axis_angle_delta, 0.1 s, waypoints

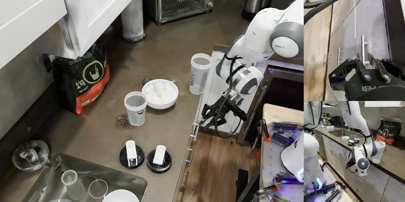R 408 -77 -96, 49 54 -68, 80 3 60, 31. Camera 402 688 836, 23 -65 -72, -94 -33 0

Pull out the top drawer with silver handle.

position: 0.6 -0.2 -0.1; rotation: 0.37 -0.91 -0.20 1.4
